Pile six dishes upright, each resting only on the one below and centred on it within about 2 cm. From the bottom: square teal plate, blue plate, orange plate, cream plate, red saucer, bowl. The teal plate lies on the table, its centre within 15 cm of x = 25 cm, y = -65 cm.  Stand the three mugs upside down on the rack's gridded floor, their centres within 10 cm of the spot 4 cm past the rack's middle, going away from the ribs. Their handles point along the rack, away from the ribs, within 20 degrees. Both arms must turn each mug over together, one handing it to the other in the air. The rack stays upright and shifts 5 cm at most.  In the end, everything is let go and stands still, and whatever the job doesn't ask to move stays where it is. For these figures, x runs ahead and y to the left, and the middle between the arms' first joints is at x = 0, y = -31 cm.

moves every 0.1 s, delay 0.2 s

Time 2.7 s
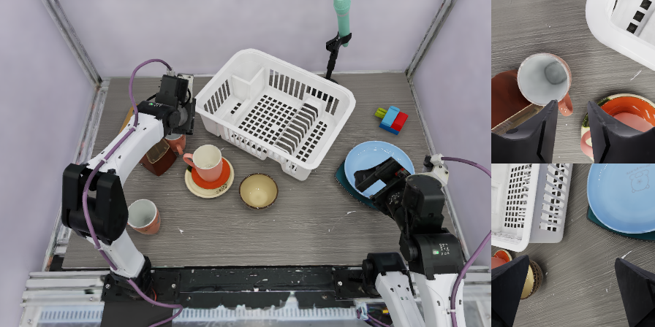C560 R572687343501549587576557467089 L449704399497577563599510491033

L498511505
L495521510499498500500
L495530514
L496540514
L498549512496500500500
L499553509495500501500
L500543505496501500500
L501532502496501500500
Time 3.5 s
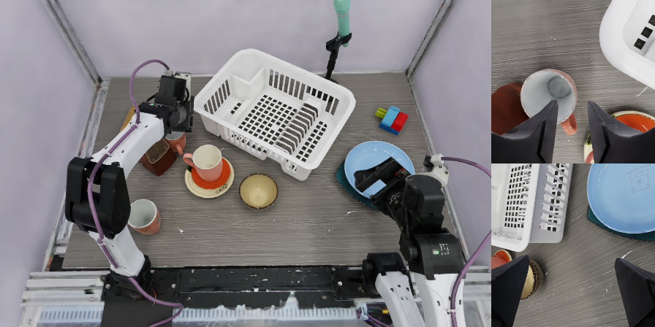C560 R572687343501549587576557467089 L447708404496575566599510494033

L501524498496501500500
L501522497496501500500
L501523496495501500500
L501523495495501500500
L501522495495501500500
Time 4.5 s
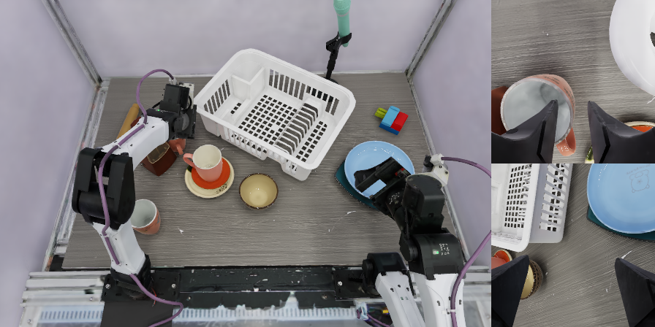C560 R572687343501549587576557467089 L447718405497578563599510493033

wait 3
L499498500
L499498500
L500498500
L500498500
L500498500
R489485514498495508500 L500498500500500500467
R477471528496489517500 L500498500500500500467
R469456543495484523500 L500498500500500500480
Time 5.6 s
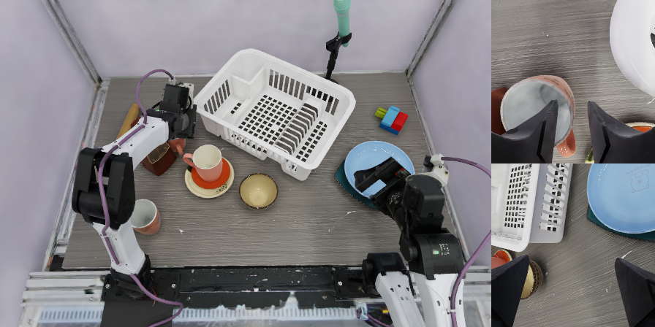C560 R572687343501549587576557467089 L447718405497578563599510493027

R463446551499480526500 L500499499500500501495
R457441552504477524500 L500498500500500501495
R454438550507476522500 L500498500500500500495
R453437549509476520500 L499484501
R452436549510475519500 L499470501
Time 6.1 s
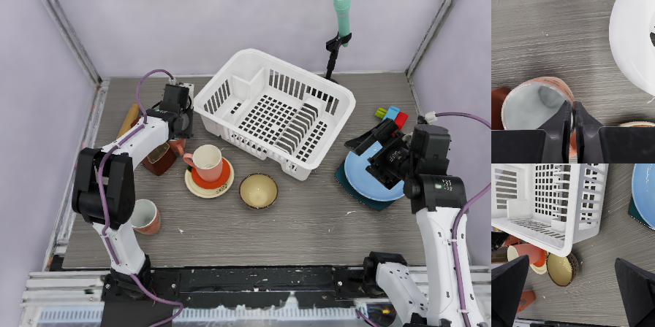C560 R562676362473558577564570470089 L447718405497578563599509493006

R452439548509473520500 L502449504503503502495
R452441547508472521500 L505429510508507503495
R449445541506468522500 L509411515516515508495
R445448533505465523500 L511400516522522511495
R442454520503464522500 L514399515527530516495
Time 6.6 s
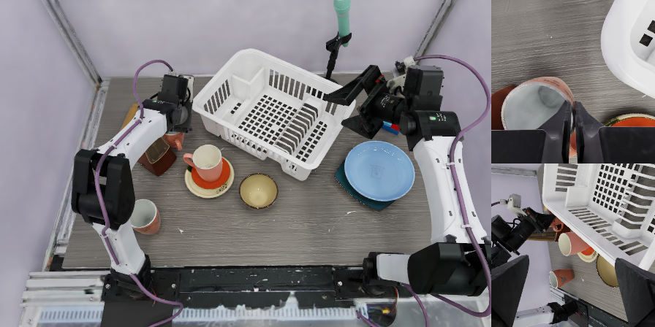C560 R547659384440545566552585489089 L447706407498577564599512489006

R442461510501464520500 L519401514529536519495
R458469498501473515500 L522414514531541522495
R475476491502483510500 L525422517534545523495
R490483486501491506500 L528435518537548523495
R495484488502494504500 L530447516539549523495
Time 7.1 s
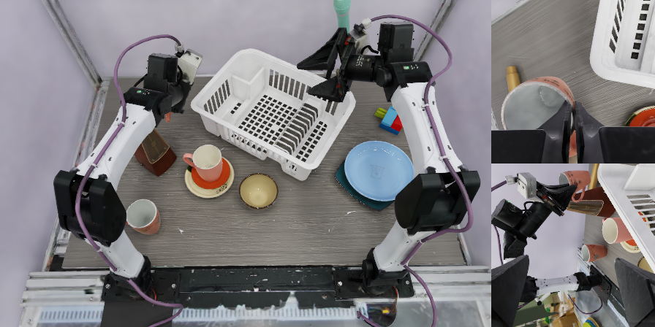C560 R530650394414531541535594503089 L450680410512560579583538459006

R496486490502496503500 L532460511541549521495
R496486491502496503500 L534463509544550518495
R497487492502497502500 L539460501548550514495
R498489494502498502500 L544452493552550511495
R499493495 L552445481556551508495
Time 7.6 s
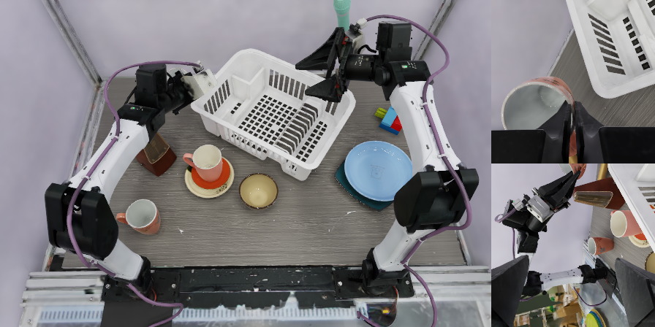C560 R529649393412529538532594504089 L457678411543543579545565439006

R499497496 L556440471559551505495
R499497497 L561440460560550503495
R500498498 L563442452560548502495
L568447445560546502495
L573453440559544501495
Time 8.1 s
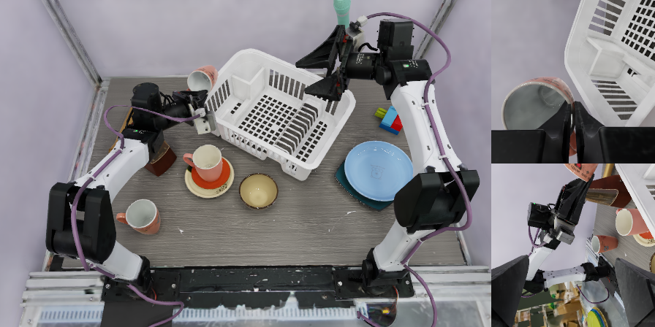C560 R528646391411527537531595506089 L474674403583513554509593465006

R500502501 L578465436557541500495
R500503501 L576479435553538499495
R500503501 L568488438548531497495
R500503501 L560490441545527495495
R500503501 L538489457534518494495
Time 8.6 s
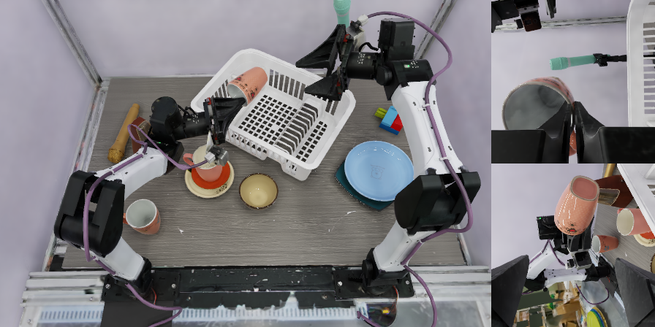C560 R528646391411526537531595506089 L499666386599495514504599513006

R500502501 L519490474523510495495
L505490489515504496495
L502492495510501497495
L502495496507501498495
L502496497505501498495
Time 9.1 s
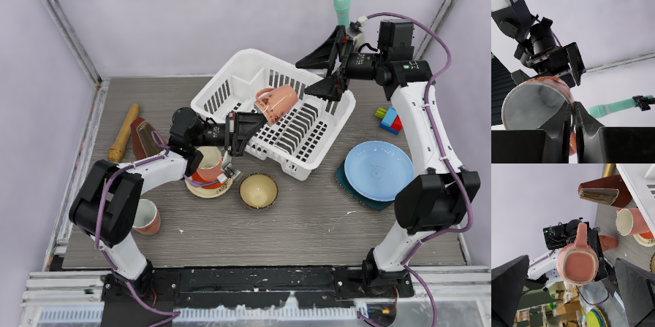C560 R528646391411527537531595506089 L511664374599490492512591541006

L502498497503501499495
L502500498
L502501499
L502502500
L502501500
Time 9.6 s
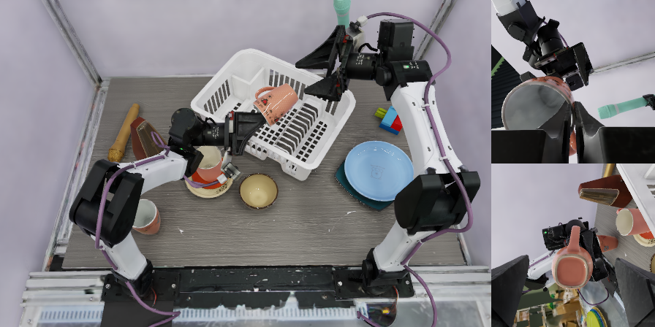C560 R528646391411526537531595506089 L511663373599489492514588545006

hold
hold
hold
hold
hold
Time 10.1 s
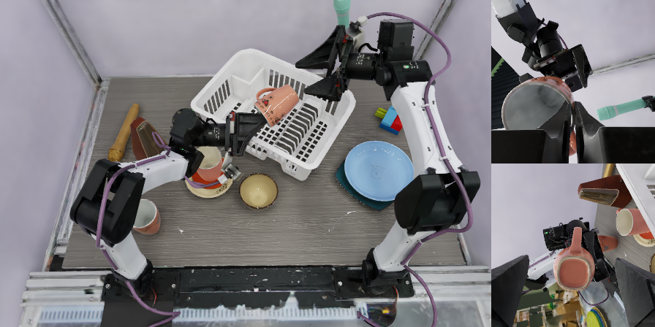C560 R528646391411527537531595506089 L511663373599489491514589544006

R494503493501502499500
R488506486501504498500
R482507481502504498500
R480503483503504499500
R481503490504504500500
R482506495502504500500
R481508498501504500500
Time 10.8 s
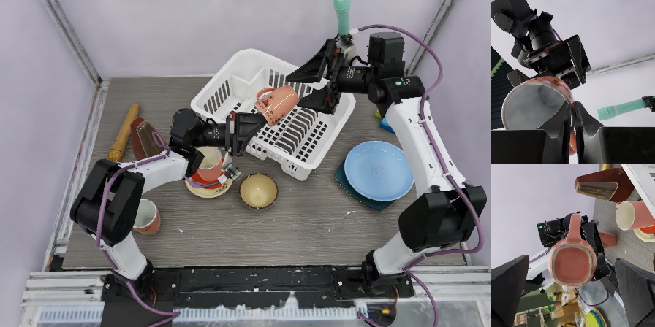C560 R522649383412528538533594506089 L511663373599489491514589544006

R481508497501503500500
R487504500502503500500
R494500503502503500500 L500498500
R500497506502503501460 L500498500
R502498506501502500460 L500498500
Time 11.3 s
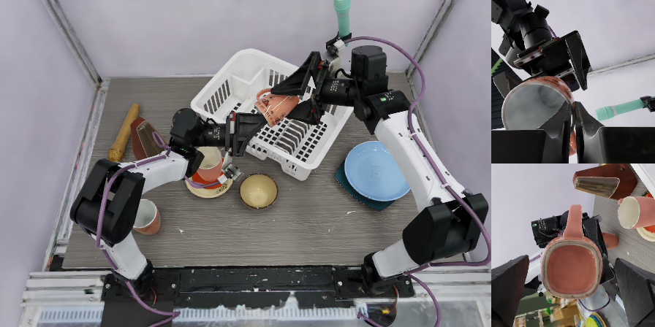C560 R515653379413529540534594506089 L511664373599490491513589544006

R501499505501501500460 L500498500
R501498504501500500460
R501498504501500500460
R501498504501500501460
R501498504
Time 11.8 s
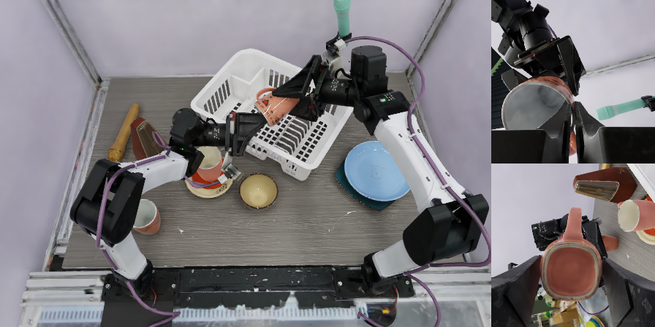C560 R515653380414529541534594505063 L511663373599489491513589544006

R500498503
R499498502
R499498502
R499498502
R499498502
R499499502
R499499502
R499499502
R499499502
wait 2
L500500498
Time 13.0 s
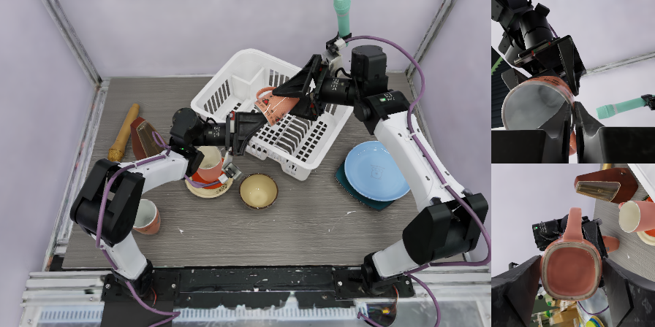C560 R515652380413528541533594506063 L511663374599489492513589544006

L500500498
L500500498500501500523
L500500498500501500523
L500500499500501500521
R501499498 L500502500
R501499496 L484507499
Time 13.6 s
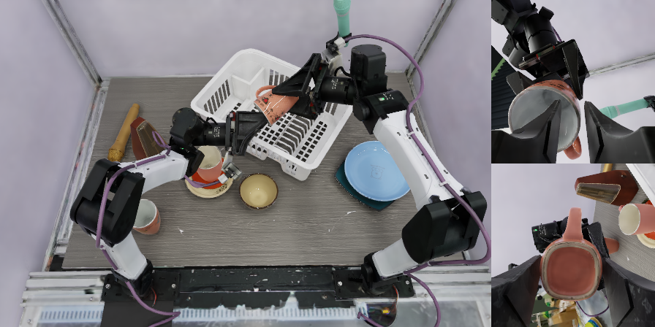C560 R515653381413527541533594507063 L511662373599489490514588545028

R501499496 L469511497
R501499496 L455515495491496502508
R501499496 L446518495484493504508
R505511518510500490490 L448521492471488505506
R509524539521499481490 L453525491460484507500
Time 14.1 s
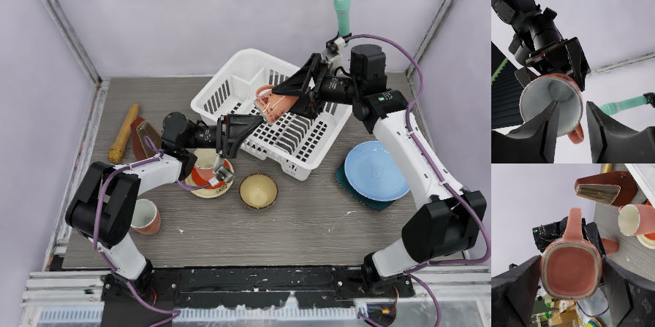C560 R515653381413527541533594507063 L502664371599489493513589544035

R505539557528497471490 L459538495449480508500
R500558566529496464490 L463549502442476509500
R493570563528493459490 L466563509436473510500
R488572557529490456490 L467574513432471511500
R482569549530484457490 L468578513431470514500
